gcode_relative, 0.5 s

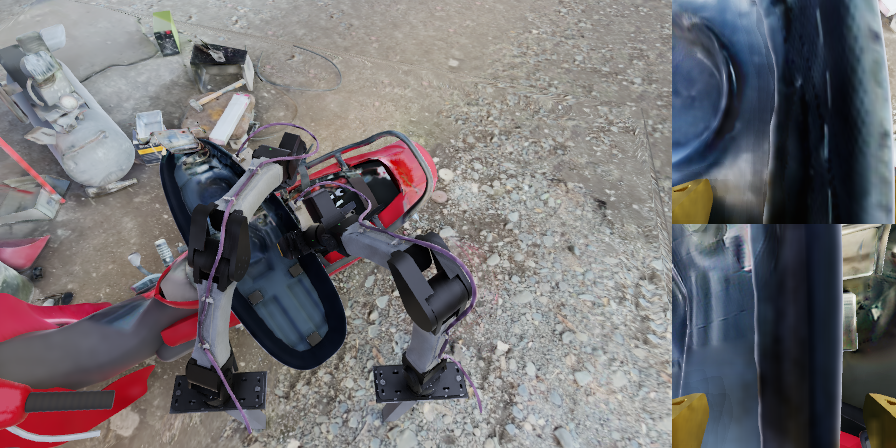R 341 50 685, 36 56 -75, 59 -76 -28, 73. L 481 172 733, 40 59 -70, 79 -60 -6, 72. Camera -171 -18 1530, 55 -4 -83, -5 -100 1

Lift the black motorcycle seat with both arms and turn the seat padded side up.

T1 G91 G1 X0.3 Y0.5 Z-0.6 A-0.1 B-0.3 C-0.1 S73.6
T2 G91 G1 X2.1 Y-0.7 Z-0.1 A0.0 B0.3 C0.1 S73.5
